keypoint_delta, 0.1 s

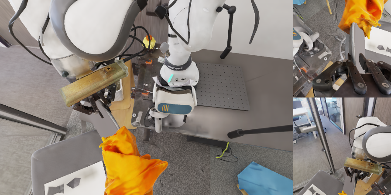R -137 430 134, 16 91 -38, -80 -11 -59, 24. Camera 935, 0 92 40, 100 0 0

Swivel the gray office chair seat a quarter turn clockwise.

R546502464469497477503503511
